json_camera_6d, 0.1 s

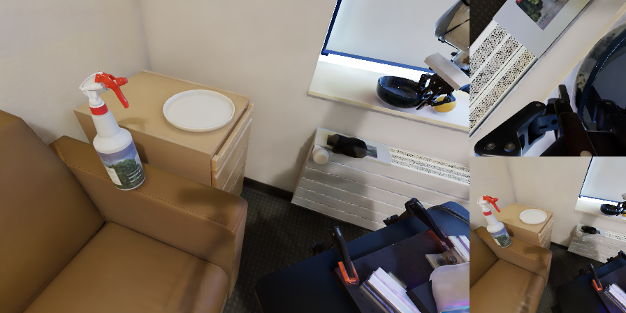R 674 -192 832, -16 51 85, -31 -84 44, 26. Camera 487, 6 -71 -70
{"arm": {"position": [0.674, -0.192, 0.832], "rotation": [-0.935, 0.194, -0.296, -0.314, -0.840, 0.442], "gripper": 0.026}}

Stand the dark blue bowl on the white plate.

{"arm": {"position": [0.674, -0.191, 0.832], "rotation": [-0.935, 0.204, -0.291, -0.320, -0.840, 0.438], "gripper": 0.000}}
